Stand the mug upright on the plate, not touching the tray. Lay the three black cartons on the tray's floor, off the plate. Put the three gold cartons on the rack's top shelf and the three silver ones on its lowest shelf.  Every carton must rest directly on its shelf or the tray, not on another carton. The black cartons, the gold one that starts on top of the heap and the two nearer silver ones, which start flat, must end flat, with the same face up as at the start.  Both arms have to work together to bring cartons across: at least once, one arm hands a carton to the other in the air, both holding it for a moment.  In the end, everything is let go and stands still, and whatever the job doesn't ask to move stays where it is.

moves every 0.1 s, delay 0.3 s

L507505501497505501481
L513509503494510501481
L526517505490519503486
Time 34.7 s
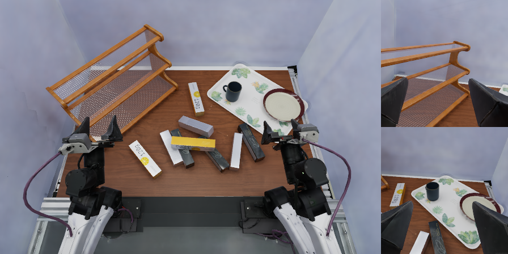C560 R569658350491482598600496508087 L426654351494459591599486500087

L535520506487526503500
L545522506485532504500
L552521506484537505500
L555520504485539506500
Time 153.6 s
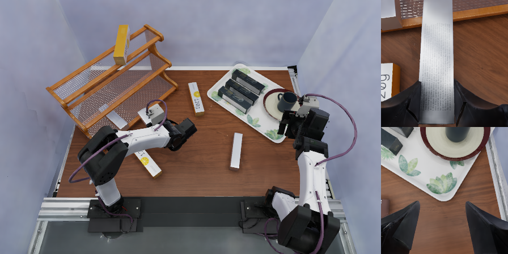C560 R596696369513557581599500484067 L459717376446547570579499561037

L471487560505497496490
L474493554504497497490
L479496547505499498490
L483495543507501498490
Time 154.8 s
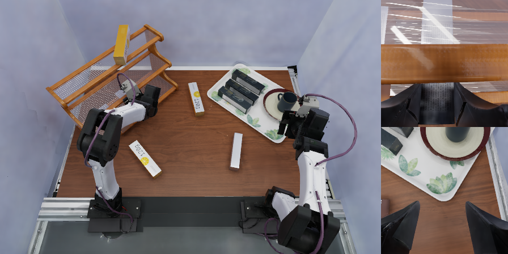C560 R596696369513557581599500484067 L432722408439550561569496572037

L502504508506501499490
L502503508506501499490
L496504500502499503490
L489507490498497507490
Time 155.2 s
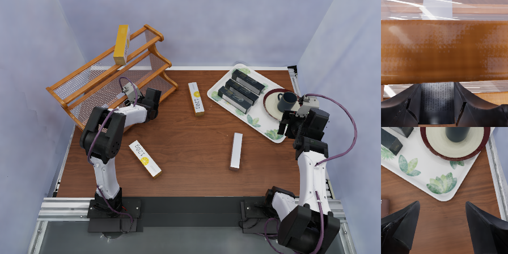C560 R596696369513557581599500484067 L432728408440550562570496571037

L489506489498497507490
L490506490498497507490
L491506490497497506490
L492506491497498506490
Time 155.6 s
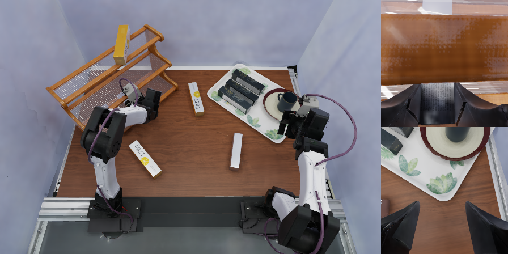C560 R596696369513557581599500484067 L432728409439549562570495571037

L492506491497498506490
L492506492497498505490
L492506492497498505490
L493506492497498505490
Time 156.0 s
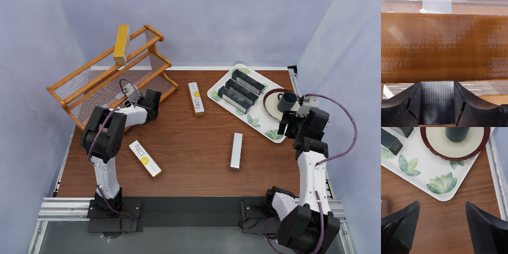C560 R596696369513557581599500484067 L431728408438549562569496572037

L493506492497498505490
L493506492497498505490
L493506492497498505490
L493506492498498505490
L493506492498498505490
L495506493498499504490
L496506494498499503490
L497506495498500502490
L497506495497500502490
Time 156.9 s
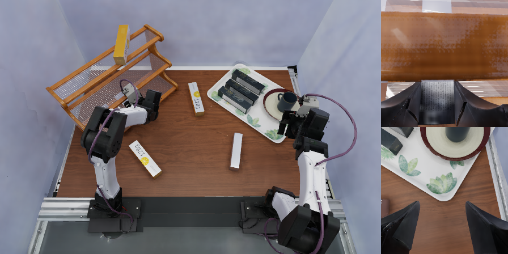C560 R596696369513557581599500484067 L430728408436547561568498573038

L497506495497500502490
L497506495497500502490
L498506495498500502490
L497506495498500502490
L498501497499500502533
L498497499500500502533
L498495499500500502531
L499490502
L505486498503499500500
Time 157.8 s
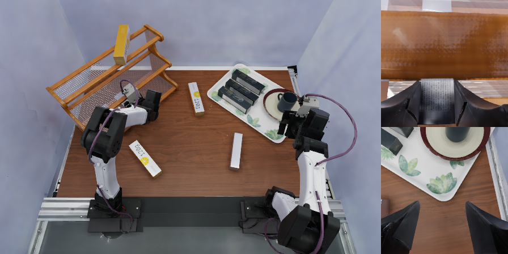C560 R596696369513557581599500484067 L430728407436547560568499573052

L510484493504499500500
L516474488506498500500
L522462486508497500500
L529450478510498501500
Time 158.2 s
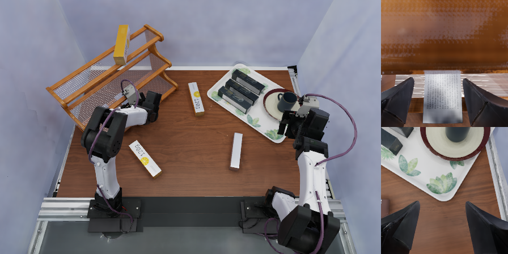C560 R596696369513557581599500484067 L429730405434548558567504574070

L532441474511497501500
L531445461510500499500
L528454449506502496500
L519466436503504494500
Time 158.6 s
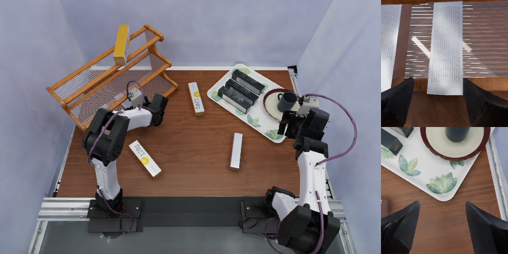C560 R596696369513557581599500484067 L434726398432546557567509574070

L513475428501505493500
L508484425499505493500
L508489425499505491500
L505496431499504491500
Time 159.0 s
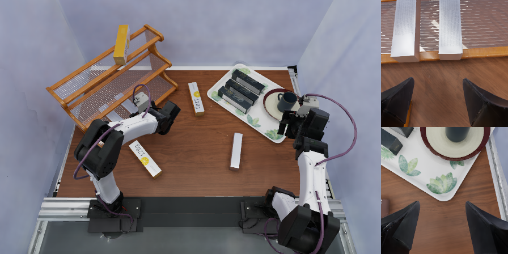C560 R596696369513557581599500484067 L443716383435545561571507570070

L502503436498503490500
L499510451498500491500
L498515463499498492500
L499515478500496492500
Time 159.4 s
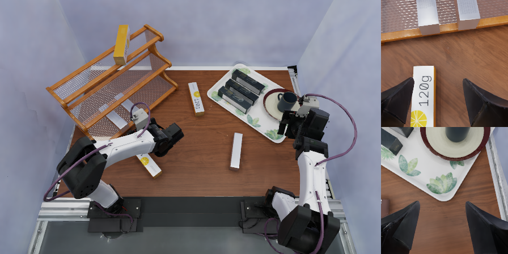C560 R596696369513557581599500484067 L446713361443548566578506563070

L501514487500496493500
L504508494500497493500
L505505496500498494500
L506504497500499494500
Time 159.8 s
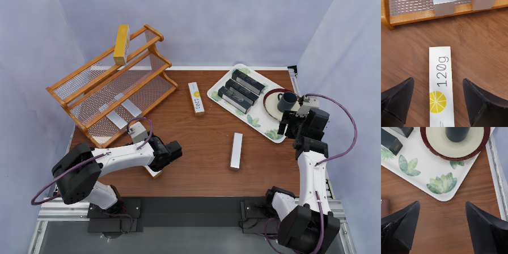C560 R596696369513557581599500484067 L444717351444550566578506562070

L506504497500499494500
L506503497500499495500
L506503497500499495500
L506503497500500495500
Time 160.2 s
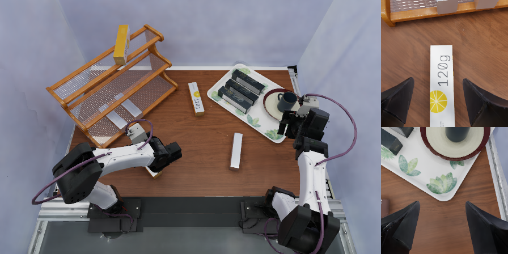C560 R596696369513557581599500484067 L444718351443550565577504564070

L506502497499500495500
L506502497499500495500
L506502497499500495500
L506502497499500495500
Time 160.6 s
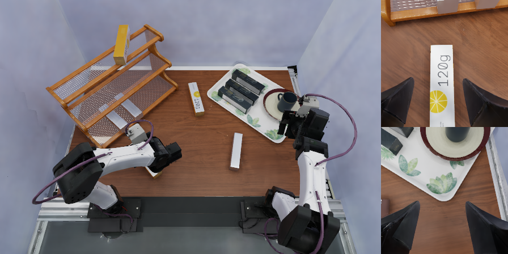C560 R596696369513557581599500484067 L444718350443550565577504564070

L506502497500500495500
L506502497500500495500
L506502498500500495500
L506502498500500495500
L506502498500500495500
L506501498500500495500
L506502498500500495500
L506501498500500495500
L506501498500500495500
L506501498500500495500
L506501498500500495500
L505500499500500495500
L505500499500500495500
L505500499500500496500
L504499499500500496500
L503499499501500497500
L503499499501500497500
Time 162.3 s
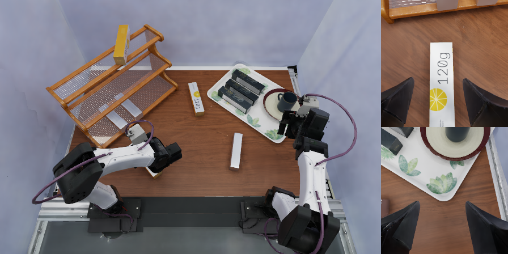C560 R596696369513557581599500484067 L445719350444552565577504564070

L503506500501499497500
L503514501501499497500
L502525503500499497500
L502533504
L503533505
L503531507500499497500
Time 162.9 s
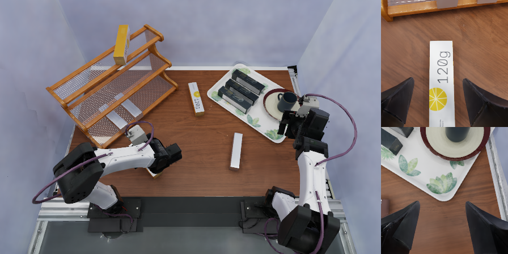C560 R596696369513557581599500484067 L445721350444552565577503564070

L504525507501499496500
L504521507501500496500
L504515506501500497500
L504510505
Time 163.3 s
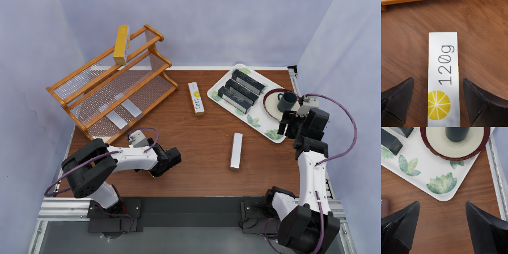C560 R596696369513557581599500484067 L444730350444552564577504564070

L504506505
L502504503
L501502502
L500502502
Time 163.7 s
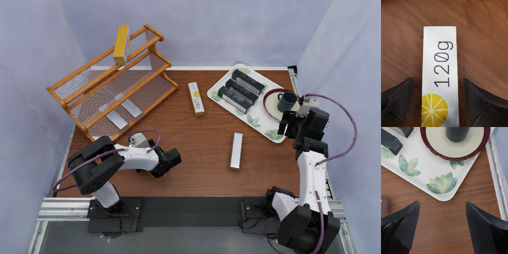C560 R596696369513557581599500484067 L444735351445552565577502564070

hold
hold
hold
hold
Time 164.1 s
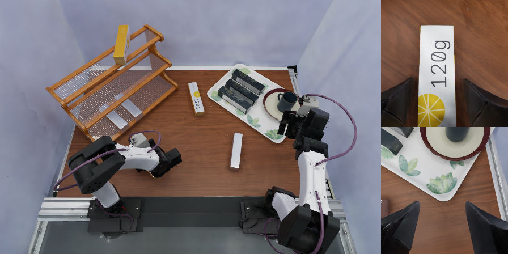C560 R596696369513557581599500484067 L445735351445552565577501564070

hold
hold
hold
hold
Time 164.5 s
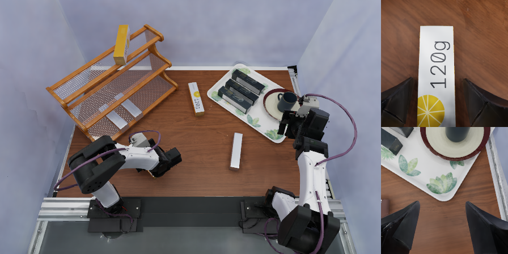C560 R596696369513557581599500484067 L445735352445552565577501564070

hold
L500500499500500499460
L500500499500500500460
L500499500500500500460
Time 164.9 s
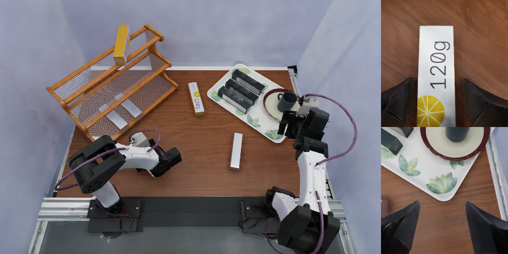C560 R596696369513557581599500484067 L445735352445553565577501564070

L500499500500500500461
L500499500500500500462
L500499500500500500462
L500499500500500500462
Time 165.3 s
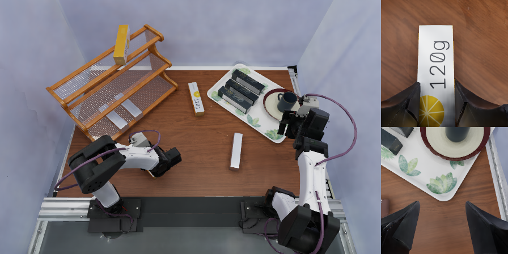C560 R596696369513557581599500484067 L445735352445553565577501564039

L500487501
L501476503501500500490
L501455503
L504436505503500498490
L501419509504504497490
L492412508502507498490
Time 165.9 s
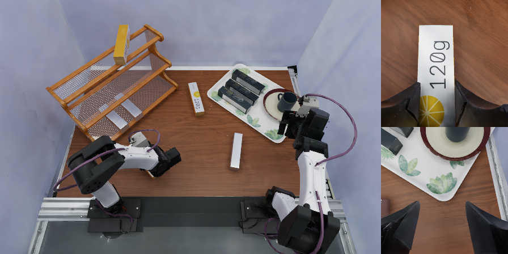C560 R596696369513557581599500484067 L444734351445554564577503564038

L483414507499511499490
L481417508498514499490
L482419512499517499490
L483419517501519500490
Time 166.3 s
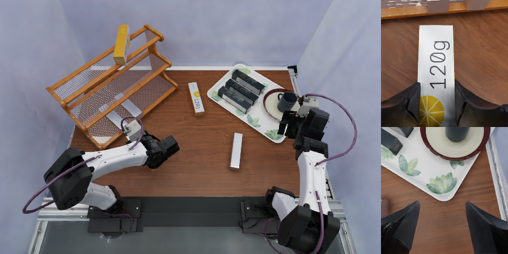C560 R596696369513557581599500484067 L445713354450555567578494562038

L482414521504520501490
L483409525507521501490
L483408528507522503490
L483409530506523504490
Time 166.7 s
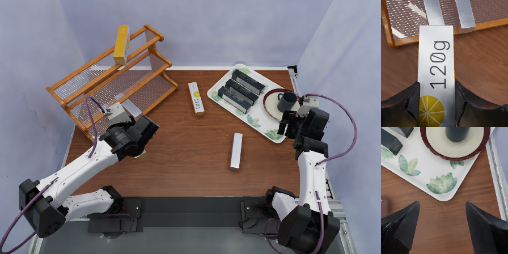C560 R596696369513557581599500484067 L437691357459557571584493554039

L483412533506524505490
L484416537506524505490
L486424545506525505490
L488428552507526505490
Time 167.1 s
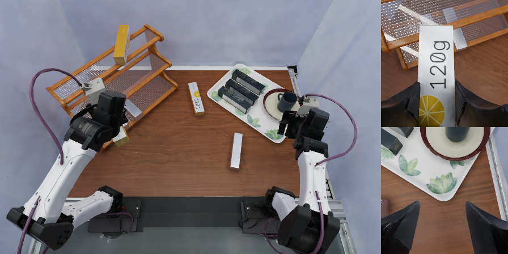C560 R596696369513557581599500484067 L428667364467555577590494543039

L493437563509526504490
L497445570510526504490
L502454578513525503490
L505459583515524503490
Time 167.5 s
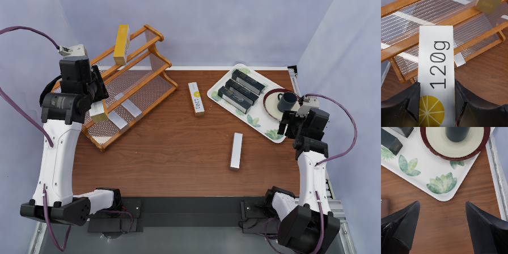C560 R596696369513557581599500484067 L418648377476554580595498530039

L505465584517523503490
L505464585520521503490
L505466576520516502490
L505467567520512502490
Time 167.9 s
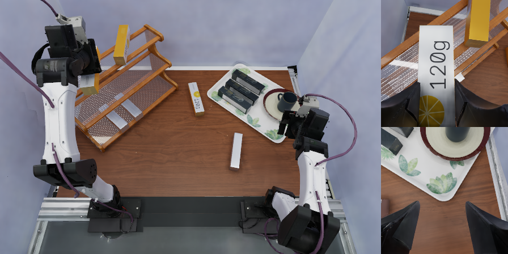C560 R596696369513557581599500484067 L414643400489555583599500513039

L507472545519508501490
L507476528518506501490
L507478515517505501490
L508475509518504501490
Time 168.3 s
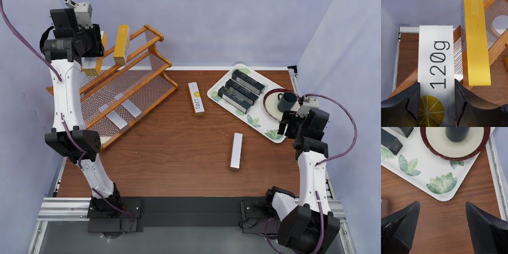C560 R596696369513557581599500484067 L413647422499552585600500501039

L508463506520504501490
L508453505523504501490
L508448506523504501490
L507453506522504501490
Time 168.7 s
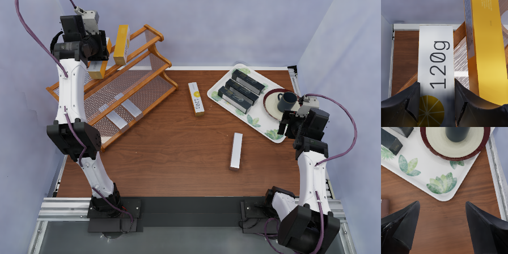C560 R596696369513557581599500484067 L413659426501556583600500500039

L507455506520503501490
L507458506519503500490
L506459505516503500490
L506464503514502500490
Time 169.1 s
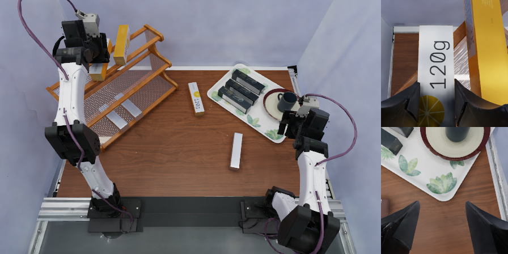C560 R596696369513557581599500484067 L413660426501553585600500499039

L505470502511502500490
L504475501509501500490
L504480500507501500490
L503485499506500500490
